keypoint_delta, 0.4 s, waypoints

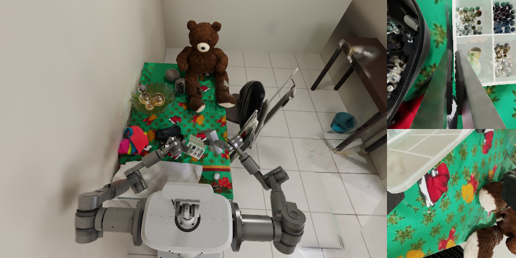R 101 1273 797, -39 66 64, -35 -75 56, 94. L -48 1362 755, 22 92 34, 84 0 -54, 2. Camera 1395, 1 82 57, 100 -2 0

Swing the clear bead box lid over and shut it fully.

R499494496486501488465501473 L500500500514500491487500509
